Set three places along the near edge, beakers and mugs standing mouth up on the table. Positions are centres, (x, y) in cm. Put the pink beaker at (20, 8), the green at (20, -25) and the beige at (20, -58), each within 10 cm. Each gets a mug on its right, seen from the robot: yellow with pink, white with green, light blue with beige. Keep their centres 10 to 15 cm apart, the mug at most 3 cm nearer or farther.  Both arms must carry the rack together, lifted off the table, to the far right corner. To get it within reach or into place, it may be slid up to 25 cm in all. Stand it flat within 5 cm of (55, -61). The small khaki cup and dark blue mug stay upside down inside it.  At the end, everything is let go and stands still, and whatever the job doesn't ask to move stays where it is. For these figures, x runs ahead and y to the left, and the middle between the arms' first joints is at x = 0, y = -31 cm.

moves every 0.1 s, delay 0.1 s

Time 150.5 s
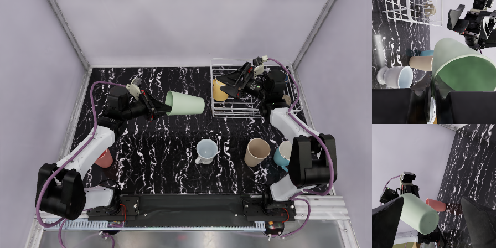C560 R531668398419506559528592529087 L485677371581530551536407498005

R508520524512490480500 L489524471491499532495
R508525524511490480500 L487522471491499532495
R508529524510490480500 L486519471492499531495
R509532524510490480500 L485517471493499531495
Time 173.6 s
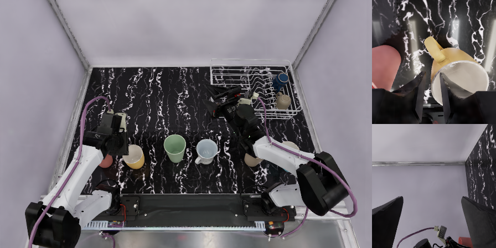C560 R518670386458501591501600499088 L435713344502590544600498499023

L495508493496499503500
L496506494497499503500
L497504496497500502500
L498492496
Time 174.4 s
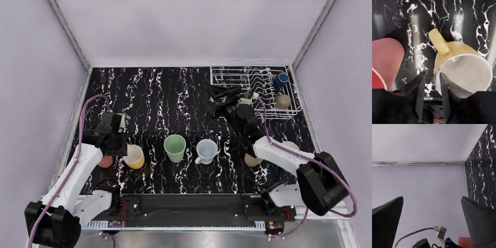C560 R518670386458501591501600499088 L434709343499591541600501500023

L499450495
L498474490496501501500
L498488490496500501500
L499494493497501501500
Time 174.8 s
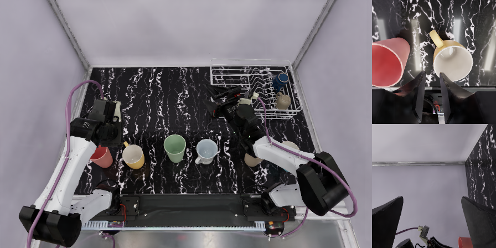C560 R518670386458501591501600499088 L434695343499591542600500500023

L500494497
L500493500
L501492501
L501493502
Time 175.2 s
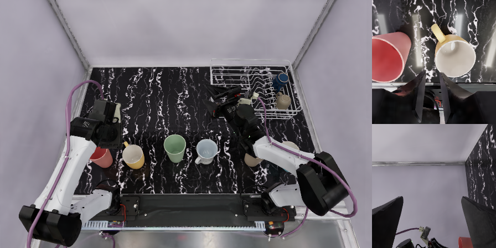C560 R518670386458501591501600499088 L434695342499592540600501500023

L501495501
hold
hold
hold
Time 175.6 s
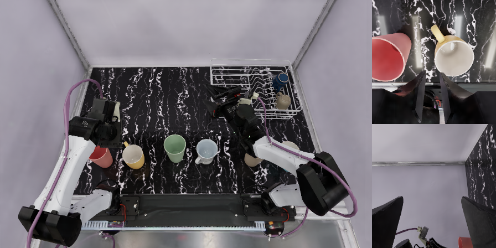C560 R518670386458501591501600499088 L434694342499591541600501500023

hold
hold
hold
hold
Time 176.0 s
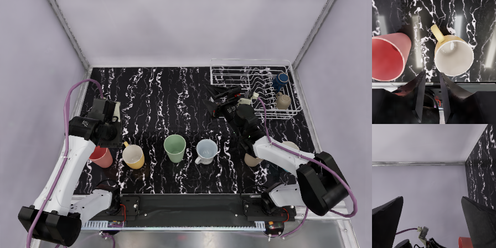C560 R518670386458501591501600499088 L434694342499591541600501500023

hold
hold
hold
hold
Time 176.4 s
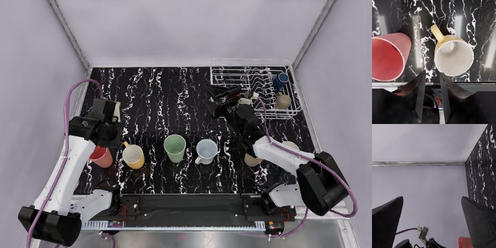C560 R518670386458501591501600499088 L434694342499591541600501500023

hold
hold
hold
hold
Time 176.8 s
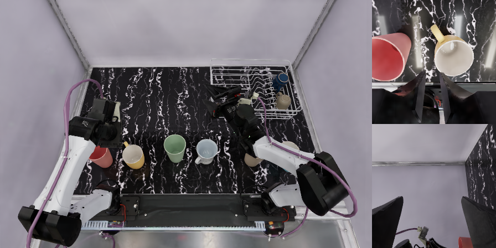C560 R518670386458501591501600499088 L434694342499591541600501500023

done
